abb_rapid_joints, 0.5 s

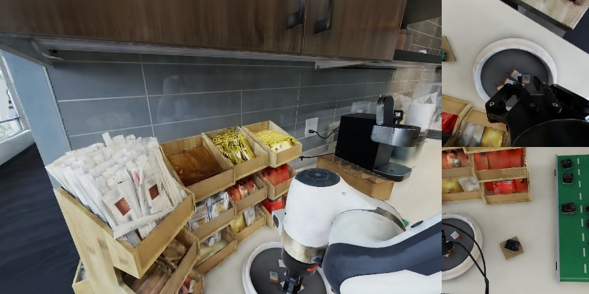R joints -11 -16 45 -159 13 151 -2, 346 191 31, 8 -3 -100, -38 92 -6, 39. Camera 167 491 528, 81 -49 -32, -53 -85 -4
MoveAbsJ [-11.4,-15.5,45.4,-159.1,13.1,151.5,-1.6], vmax, fine, tool0;
g_MoveTo 38.6;

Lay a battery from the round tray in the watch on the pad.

MoveAbsJ [-11.5,-15.5,45.6,-159.8,12.6,152.6,-1.2], vmax, fine, tool0;
g_MoveTo 0.2;
